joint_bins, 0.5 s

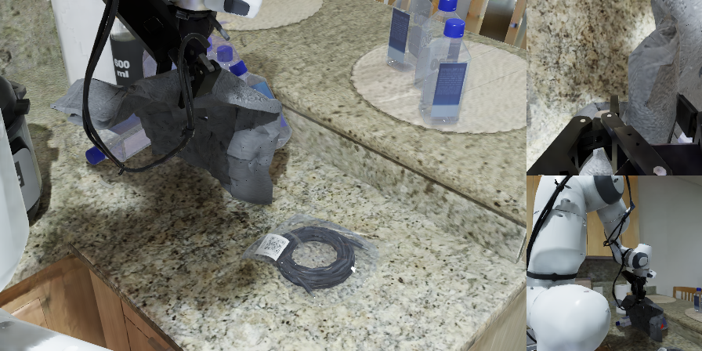R joints 11 2 12 -126 23 138 26, 522 267 265, 8 31 -95, 30 90 32, 53. Camera -97 -258 701, 69 42 -60, 52 -85 0

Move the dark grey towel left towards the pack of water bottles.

129 120 129 96 147 150 108 42
